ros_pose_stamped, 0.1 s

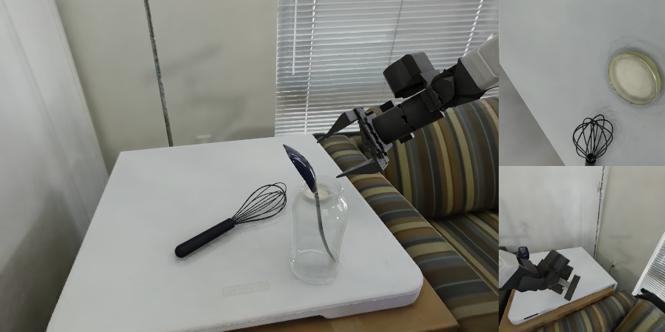R 534 -10 130, 70 33 -64, -68 1 -73, 74. Camera 244 468 431, 64 -57 -51, -68 -73 -3
pose: {position: {x: 0.5336, y: -0.0105, z: 0.1300}, orientation: {x: -0.683, y: 0.594, z: -0.171, w: 0.388}}
gripper: {position: 0.0740}

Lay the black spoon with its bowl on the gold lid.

pose: {position: {x: 0.5184, y: -0.0026, z: 0.1553}, orientation: {x: -0.725, y: 0.505, z: -0.257, w: 0.392}}
